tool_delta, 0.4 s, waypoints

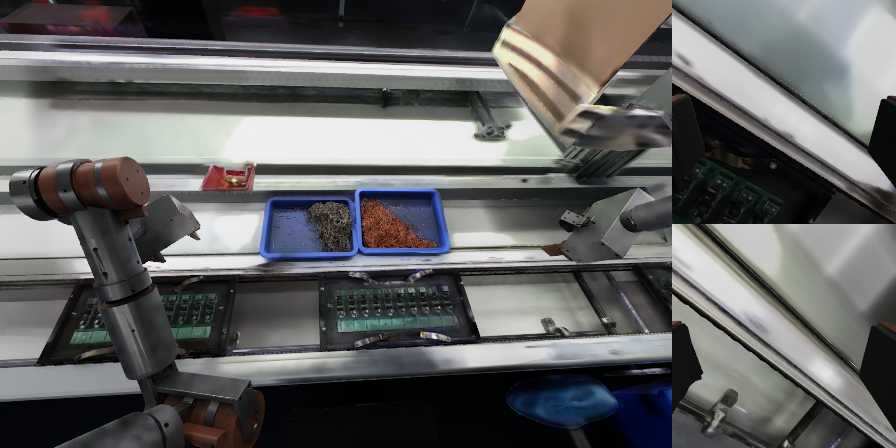R 545 494 292, 1 96 29, 69 -22 69, 72. L -312 502 256, -5 96 29, 78 -14 61, 72. Camera 597, 4 84 54, 100 -5 0

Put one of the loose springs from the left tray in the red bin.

R577376493512497467500 L471629496496504541500
